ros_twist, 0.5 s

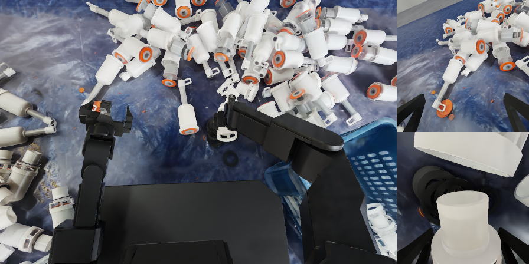R 409 -183 75, -12 1 -99, -13 -99 1, 80. L 435 224 286, 92 0 -39, -12 -95 -29, 99. Camera 162 -11 955, 26 -6 -96, -4 -100 5

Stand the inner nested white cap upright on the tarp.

right_twist: {linear: {x: -0.006, y: 0.096, z: 0.086}, angular: {x: 0.10, y: -0.26, z: 0.25}}
right_gripper: {position: 0.078}
left_twist: {linear: {x: 0.000, y: 0.000, z: 0.000}, angular: {x: 0.00, y: 0.00, z: 0.00}}
left_gripper: {position: 0.099}
